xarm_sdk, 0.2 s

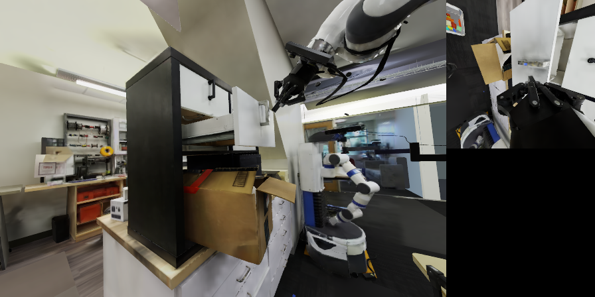R 510 -12 533, 69 1 -72, 72 -1 69, 0. Camera 380 524 370, 57 -82 5, -82 -57 -5
arm.set_servo_cartesian([510.0, -11.8, 533.4, 136.1, -0.8, 89.6])
arm.set_gripper_position(4)

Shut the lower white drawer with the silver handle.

arm.set_servo_cartesian([532.9, -17.2, 530.1, 135.3, 0.1, 89.5])
arm.set_gripper_position(0)
